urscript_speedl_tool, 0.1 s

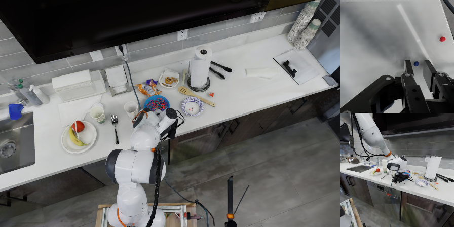R -106 1346 566, -33 94 7, -21 0 -98, 20. Camera 1360, 0 88 47, 100 0 0

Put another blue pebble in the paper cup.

speedl(in_tool([0.000, 0.000, 0.000, 0.00, 0.00, 0.00]), a=5)
rq_move(203)
